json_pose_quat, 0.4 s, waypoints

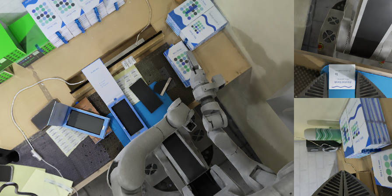R 571 -272 180, 88 -32 -35, -32 12 -94, 0. L 385 -70 20, 1 -1 -100, -23 97 -1, 55. Camera 393 86 1403, 10 -7 -99, -57 -82 0
{"right": {"position": [0.571, -0.272, 0.180], "rotation": [0.330, -0.471, 0.672, -0.467], "gripper": 0.000}, "left": {"position": [0.385, -0.070, 0.020], "rotation": [0.005, -0.117, 0.993, -0.004], "gripper": 0.055}}

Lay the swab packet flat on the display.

{"right": {"position": [0.571, -0.272, 0.179]}, "left": {"position": [0.386, -0.069, 0.020], "rotation": [0.004, -0.117, 0.993, -0.002], "gripper": 0.047}}
